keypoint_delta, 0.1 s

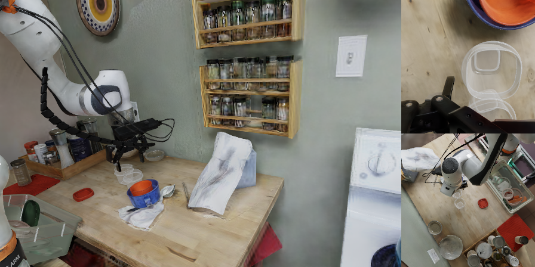R -289 401 832, 0 100 0, -75 0 -66, 87. Camera 496, -3 33 94, 100 9 0

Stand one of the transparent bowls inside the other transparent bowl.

R500522502503501502495501497
